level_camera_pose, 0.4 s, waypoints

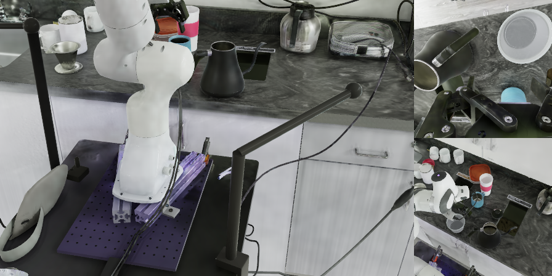R -119 619 1544, 21 97 8, -92 17 36, 88. Camera 807, 0 56 83, 100 0 0
R470655636521597508408517536088

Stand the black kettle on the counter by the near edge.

R480653635514599509409509541060
